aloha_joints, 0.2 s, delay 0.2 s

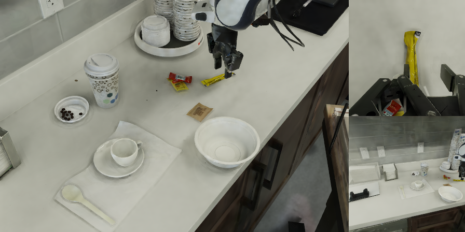R joints -19 11 -13 -137 1 147 -70, 417 -260 46, -4 0 -100, -63 78 2, 46. Camera 407 663 754, 12 -70 -70, -99 -16 0
[-0.329, 0.196, -0.218, -2.398, 0.022, 2.568, -1.230, 0.54]

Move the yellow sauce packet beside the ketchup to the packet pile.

[-0.336, 0.217, -0.209, -2.387, 0.063, 2.609, -1.254, 0.55]
